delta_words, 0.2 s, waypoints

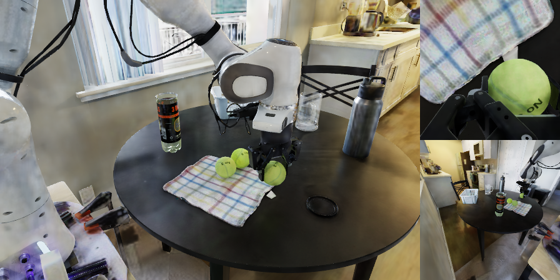R 159 421 598, 3 100 1, 96 -3 28, 66. Camera 505, -1 46 89, 100 3 0

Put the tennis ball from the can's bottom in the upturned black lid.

R right 51 down 16 near 9 tipleft 2 close 40
